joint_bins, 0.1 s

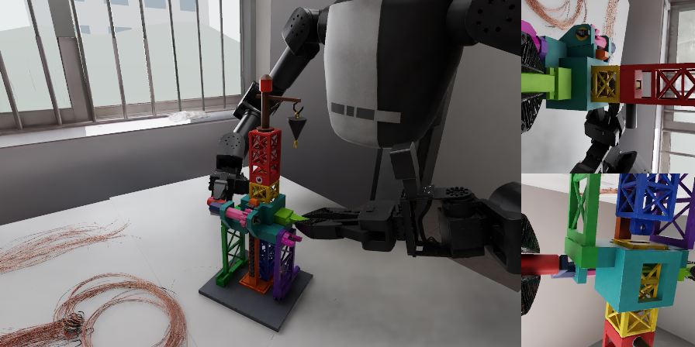R joints -6 -44 39 -89 70 -16 -43, 429 -89 170, 59 78 21, -24 -8 97, 20. L joints -1 71 -43 -117 41 -13 -21, 340 87 176, 36 -90 -27, -93 -37 0, 18. Camera 712 435 479, -57 -73 -38, -79 61 1

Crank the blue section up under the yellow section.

130 124 125 120 125 128 133 19 128 128 128 128 128 128 128 11
